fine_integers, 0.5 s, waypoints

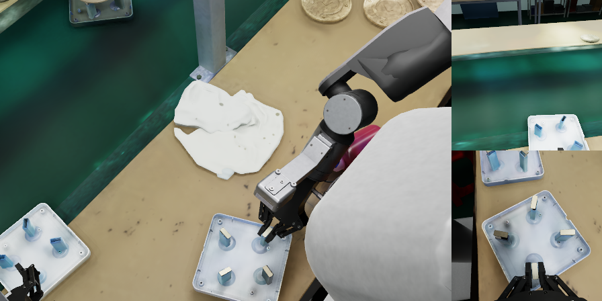R 236 -116 70, 8 61 -79, 99 -13 -1, 9. L 474 224 159, 82 -11 -56, -14 -99 -2, 70. Camera 78 202 962, 30 -39 -87, -79 -61 0
23583,-11579,7004,-19736,-17226,-6738,893,47432,22419,15933,27176,-2077,14495,7040

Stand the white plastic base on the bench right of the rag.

26291,-15610,13908,-19753,-17254,-6731,0,47432,22419,15933,27176,-2077,14495,7040
